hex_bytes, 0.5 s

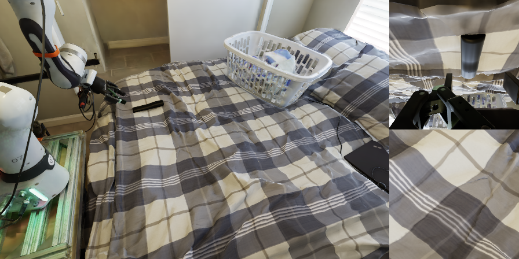R -335 603 813, 71 67 22, -30 0 95, 68. Camera 779, 2 71 71, 100 -3 0

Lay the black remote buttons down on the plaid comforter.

7FA8057FF8008008003B3
